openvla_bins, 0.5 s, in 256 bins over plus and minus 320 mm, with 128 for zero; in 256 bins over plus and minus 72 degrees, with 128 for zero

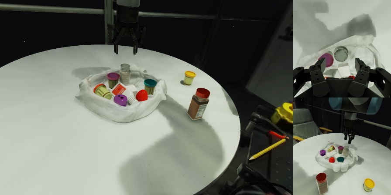R -80 -181 655, -12 81 57, 96 -5 26, 59. Camera 383, 12 -81 -57

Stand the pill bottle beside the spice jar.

126 142 138 128 128 128 177
